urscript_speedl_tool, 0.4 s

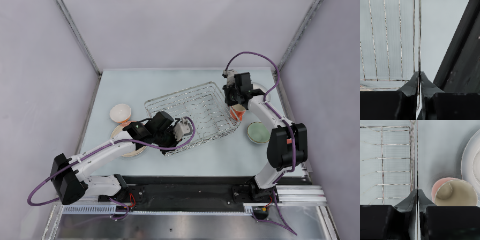R 217 807 601, -24 72 65, 94 0 34, 3. L -45 797 342, 57 80 17, 36 -5 -93, 4. Camera 955, -2 86 52, 100 2 0

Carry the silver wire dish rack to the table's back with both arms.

speedl(in_tool([0.038, 0.010, 0.052, -0.10, -0.01, 0.09]), a=5) # right
rq_move(255) # right
speedl(in_tool([-0.008, -0.115, -0.005, -0.09, 0.00, 0.12]), a=5) # left
rq_move(255) # left
